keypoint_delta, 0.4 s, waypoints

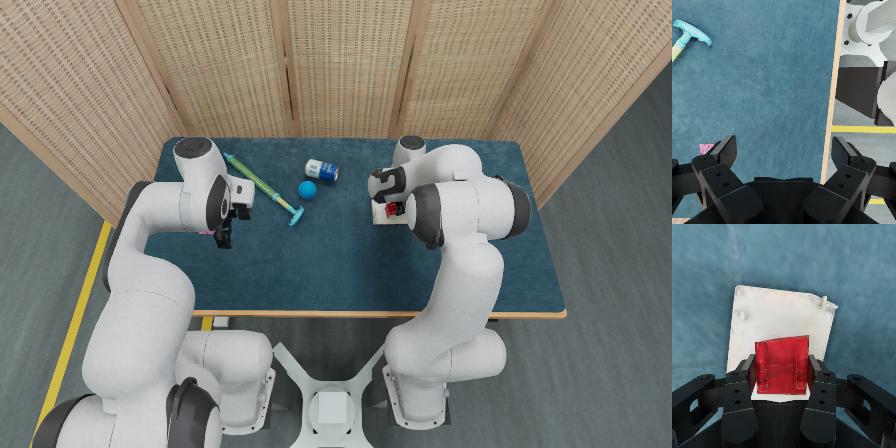R 228 1146 681, 2 100 -4, 20 -4 -98, 42. L -265 889 451, -1 100 -3, 2 -3 -100, 85. Camera 1193, 1 88 47, 100 -1 0

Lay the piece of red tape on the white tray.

R512512512504498468488503546
